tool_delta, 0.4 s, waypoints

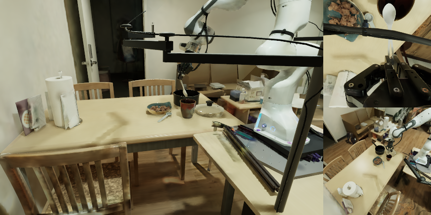R 114 238 1155, -41 86 -31, 57 -2 -82, 12. Camera 509, 0 35 94, 100 0 0

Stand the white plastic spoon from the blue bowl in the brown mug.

R502525489500499497488
